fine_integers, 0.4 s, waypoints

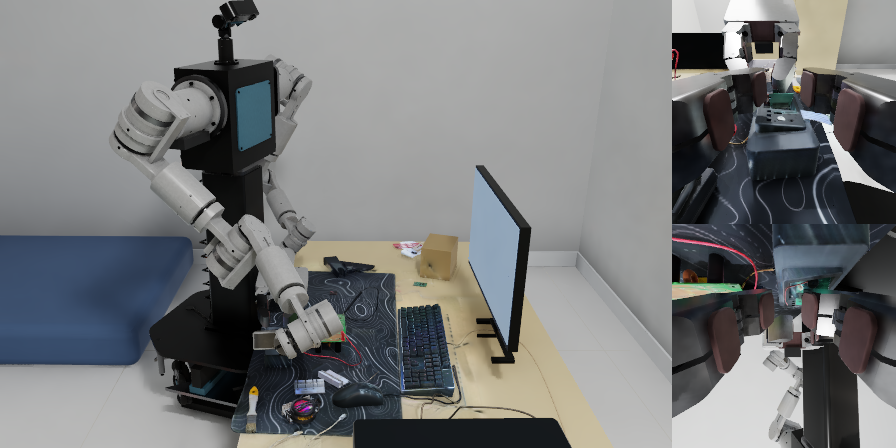R 284 -261 69, -37 80 -46, -91 -40 4, 40. L 237 -225 87, 34 -94 -8, -94 -34 -3, 49. Camera 940 -1678 962, -32 88 -34, 94 34 0
28449,-26089,6917,-19187,12821,11927,4000,23680,-22548,8666,15201,-10965,14275,4851

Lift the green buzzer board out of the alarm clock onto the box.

28438,-26075,6921,-19203,12834,11929,3996,23985,-23362,8404,15097,-10971,14504,4996
